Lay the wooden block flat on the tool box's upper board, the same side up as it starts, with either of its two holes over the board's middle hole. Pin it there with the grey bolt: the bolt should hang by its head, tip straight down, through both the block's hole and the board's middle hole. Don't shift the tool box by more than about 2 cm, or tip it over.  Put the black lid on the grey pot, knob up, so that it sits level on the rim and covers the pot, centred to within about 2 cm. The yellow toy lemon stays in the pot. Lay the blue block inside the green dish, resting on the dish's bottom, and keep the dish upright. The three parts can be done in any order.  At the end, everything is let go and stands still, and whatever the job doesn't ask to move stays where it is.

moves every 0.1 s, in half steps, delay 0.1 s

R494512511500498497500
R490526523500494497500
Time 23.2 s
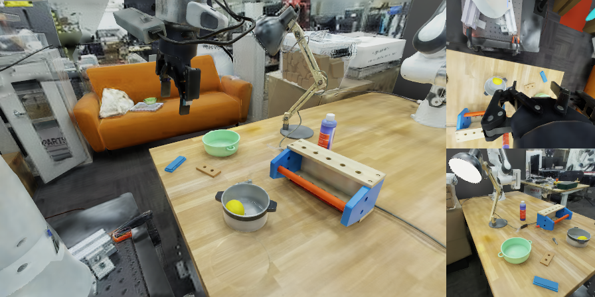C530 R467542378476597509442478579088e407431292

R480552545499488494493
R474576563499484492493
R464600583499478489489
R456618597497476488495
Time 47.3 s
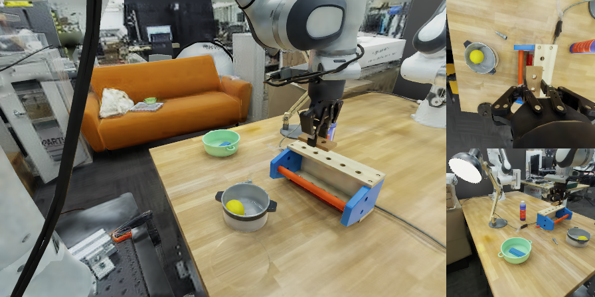C530 R559571380502600502582497557040e460450339

R567560491496504505490
R542562502496502505490
R525550507496500505490
R518540509
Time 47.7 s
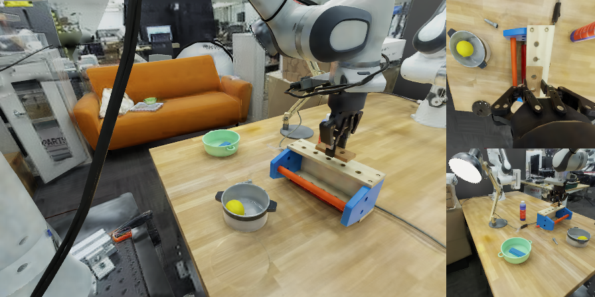C530 R566578378501600501583499556040e466456342

R515528509
R515522507
R515518504
R515514504
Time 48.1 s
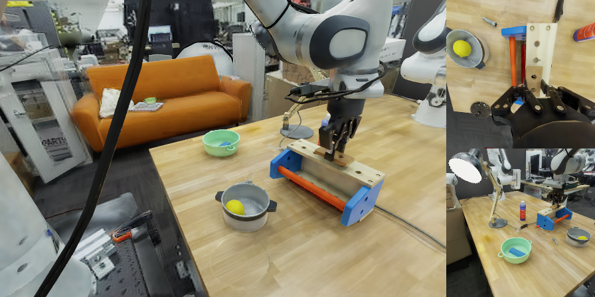C530 R566580378500600500583499556040e467458343

R515514504
R515514504
R513514503
R510514503
R507510500
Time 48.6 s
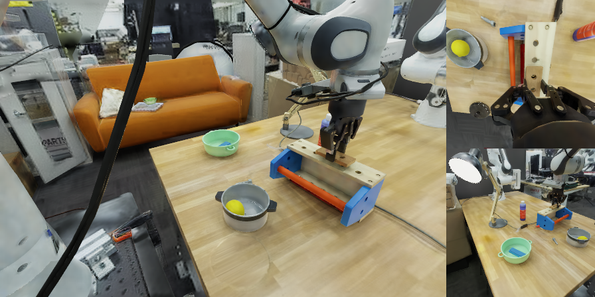C530 R568581379501600500583499556040e468459344

R503506502
hold
R496496502
R496494499
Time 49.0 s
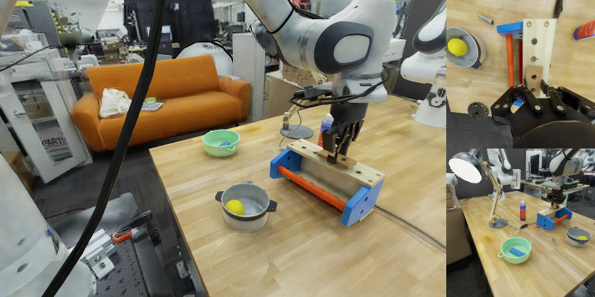C530 R568583379500600500583500556040e469460344

R496496499
R497496498
R497496498
R497496498
R497496498
R497496498
R497496498
R497496498
R497496498
R497498498
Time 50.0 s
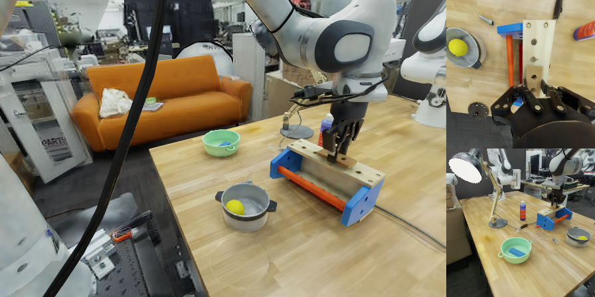C530 R568582379500600500583500556040e469460344

R497500498
R497500498
R497502498
R497502498
hold
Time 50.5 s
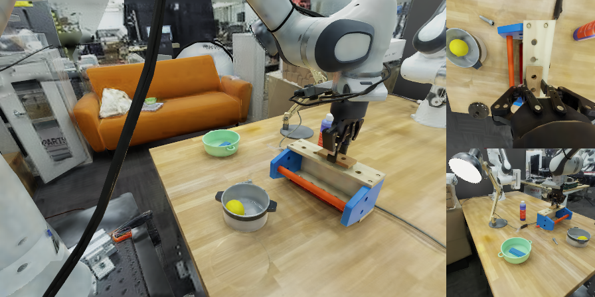C530 R568582379499600500583500556040e469460344

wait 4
R499502502
R497506500
R497508500
R499510502
